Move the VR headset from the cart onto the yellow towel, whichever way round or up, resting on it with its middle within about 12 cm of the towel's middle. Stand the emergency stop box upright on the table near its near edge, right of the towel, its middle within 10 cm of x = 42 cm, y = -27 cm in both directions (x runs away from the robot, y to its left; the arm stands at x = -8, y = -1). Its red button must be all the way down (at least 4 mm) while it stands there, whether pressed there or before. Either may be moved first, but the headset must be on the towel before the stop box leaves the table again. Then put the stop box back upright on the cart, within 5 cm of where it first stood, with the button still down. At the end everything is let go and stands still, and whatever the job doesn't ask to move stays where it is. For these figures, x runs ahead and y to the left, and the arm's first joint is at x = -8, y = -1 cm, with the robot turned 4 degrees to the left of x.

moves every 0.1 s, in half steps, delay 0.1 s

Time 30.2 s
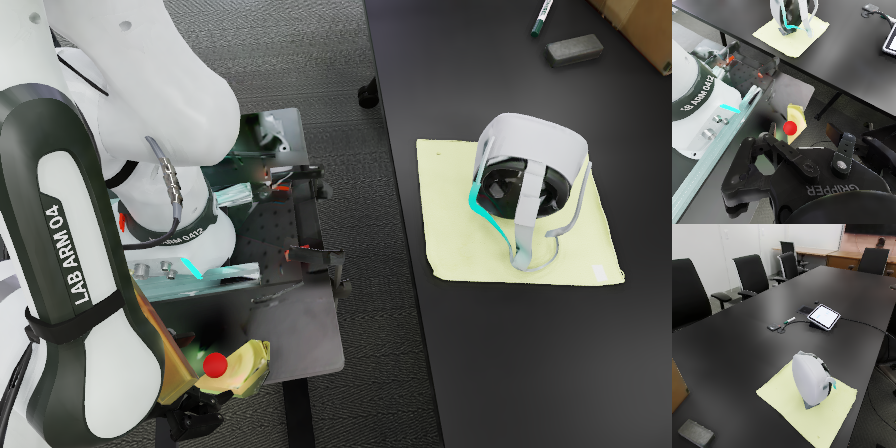C563 R461676291544582537563500423082e445537351

hold
hold
hold
hold
hold
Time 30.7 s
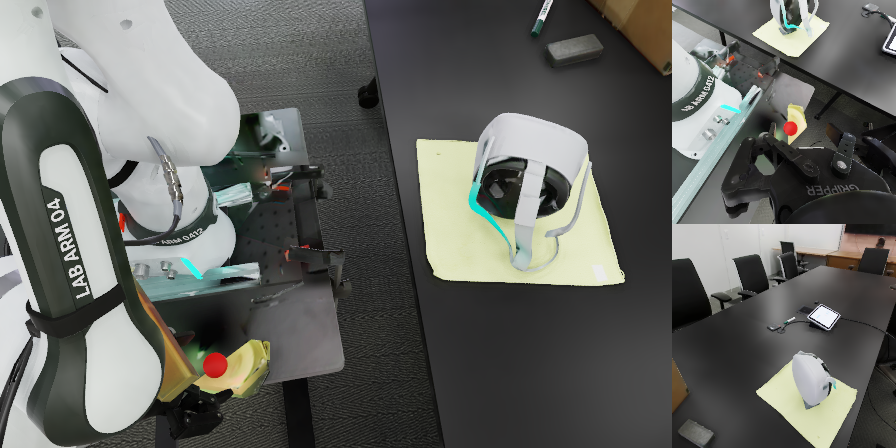C563 R461676291544582537563500423082e445537352

hold
R515526509
R528552517500502500500
R532558517
R540572520498504498495
R540576518498502498495
R538576516
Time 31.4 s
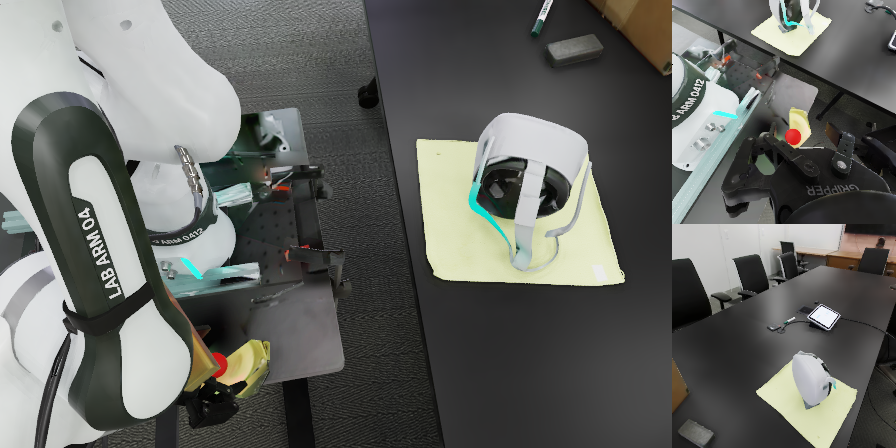C563 R465682295544582536562501422079e445537350

R529562511
R525554508
R521548504
R521546504
R519542504
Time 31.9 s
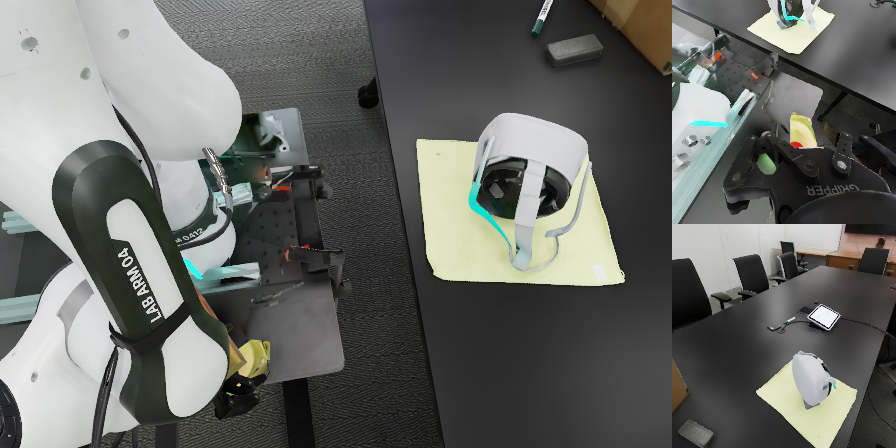C563 R470691299544582536562501422077e445537341

R517540504
R514536503
R512534503
R512534503
R512532503
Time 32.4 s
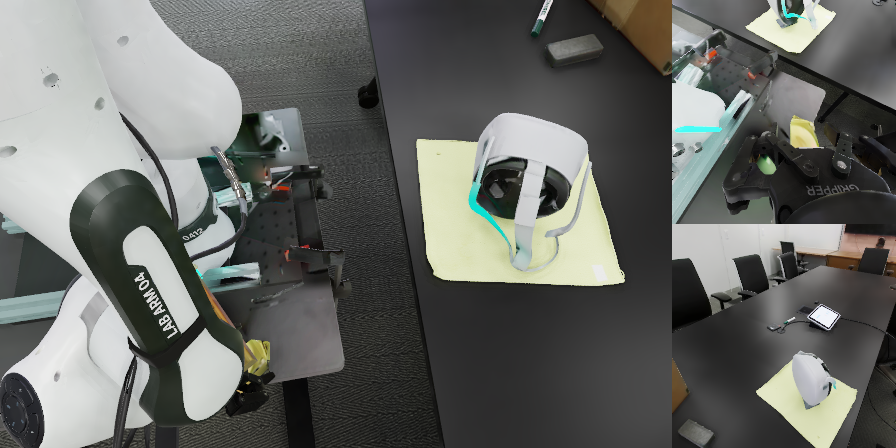C563 R472694300544582536562501422077e445537336

R510528501
R506524499
R506520497
R504518496
R506516495
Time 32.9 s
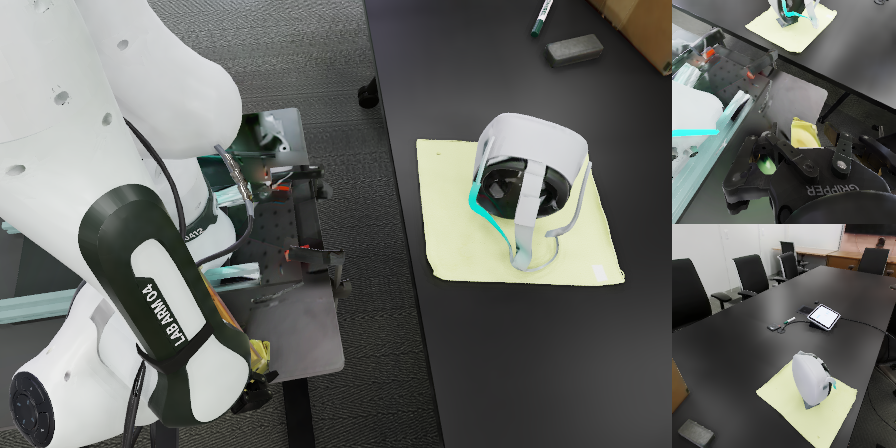C563 R473696301544582537562501422077e446538333

R506516495
R504514498
R502510498
R500506496
R501502494
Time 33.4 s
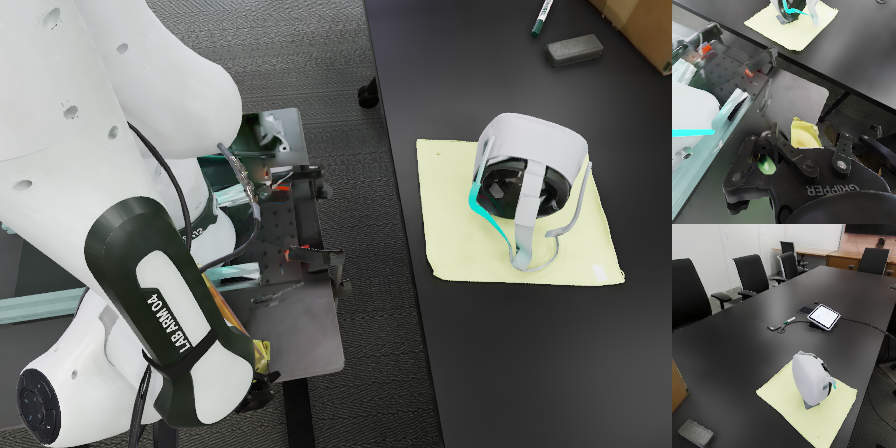C563 R474698301544582536563500422077e446538331

R501498492
R501496494
R500496496
hold
hold
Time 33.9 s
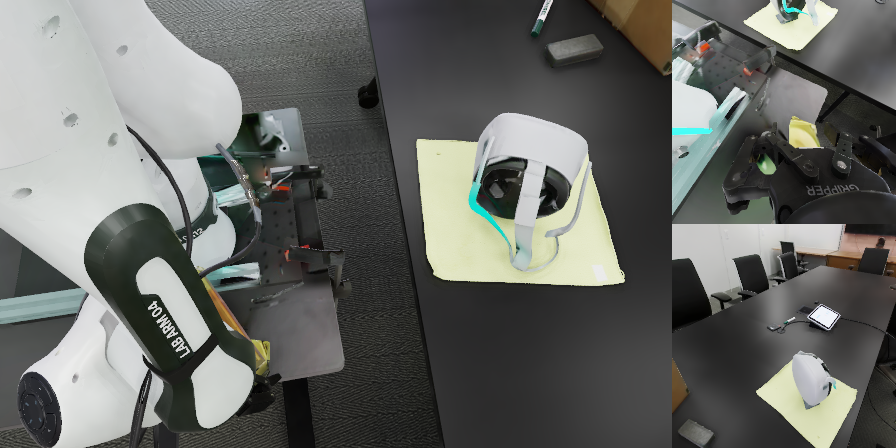C563 R474698300545582535563500422077e446538330

hold
hold
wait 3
R500498502502500500460
R500498502502500500460
R500498502502500500460
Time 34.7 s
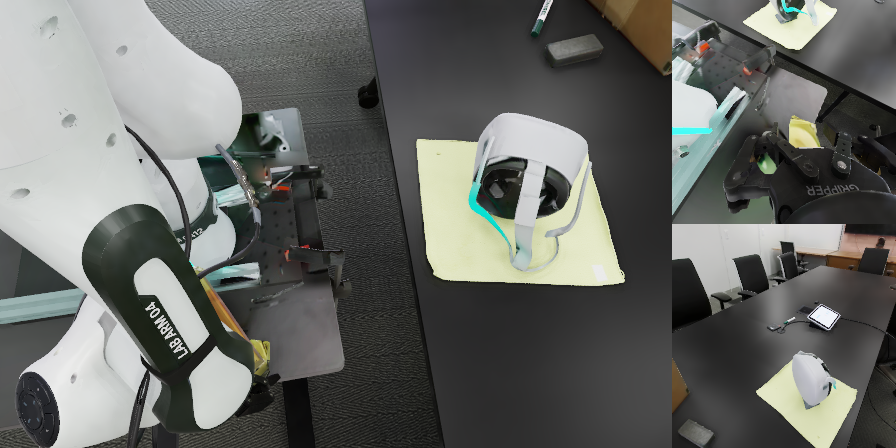C563 R474698300545582535562500422070e446538330

R500498502502500500460
R500498502502500500460
R500498502500500500460
R500498502500500500460
R500498502500500500460
